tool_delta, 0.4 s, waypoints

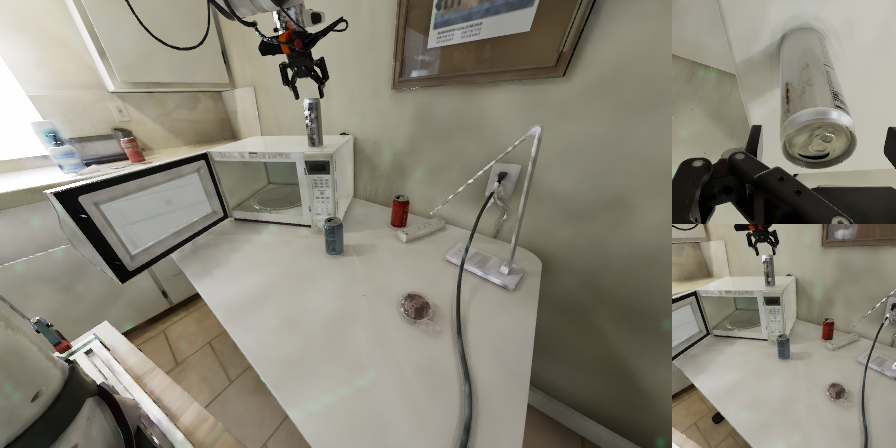R -86 -8 817, 13 93 33, -93 0 36, 88. Camera 456, -2 50 86, 100 5 0

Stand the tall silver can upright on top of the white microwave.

R524501428500502499501
